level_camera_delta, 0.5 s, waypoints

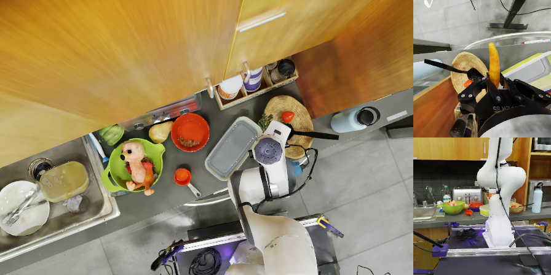R 214 1329 20, 17 98 6, -95 18 -28, 30. Camera 1446, 0 100 4, 100 0 0

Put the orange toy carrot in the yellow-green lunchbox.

R414507490502561511470
